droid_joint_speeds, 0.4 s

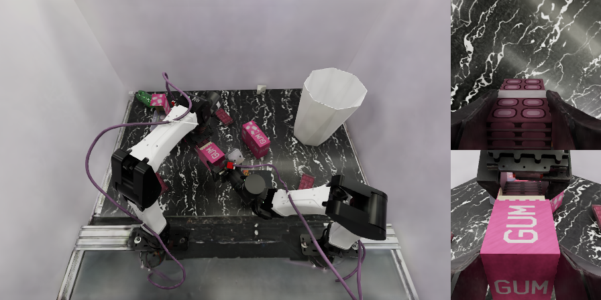R joints 69 99 42 63 29 -3, 247 106 208, 76 64 10, 64 -77 1, 54. L joints -29 102 97 -75 -26 -65, 334 181 181, 34 32 -89, 65 -76 -3, 49. Camera -103 45 850, 51 4 -86, 3 -100 -2

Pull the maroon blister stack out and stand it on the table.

[0.01, -0.04, -0.04, 0.00, 0.01, -0.01, 0.86, 0.04, 0.01, 0.01, 0.02, 0.00, 0.04, 0.95]
